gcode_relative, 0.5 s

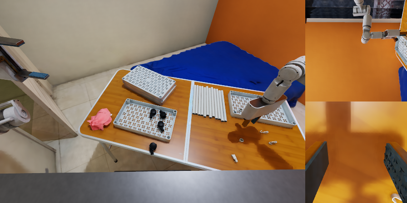R 406 -506 64, -4 -10 -99, 27 -96 9, 46. L 376 326 462, -22 -98 -1, 0 1 -100, 94. Base. Camera 61 0 668, 63 -1 -77, -1 -100 0

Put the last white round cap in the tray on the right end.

T1 G91 G1 X-64.9 Y48.9 Z-7.0 A3.0 B8.0 C11.2 S45.6
T2 G91 G1 X0.0 Y0.0 Z0.0 A0.0 B0.0 C0.0 S93.9
M100 (base) 0.0 0.0 0.1
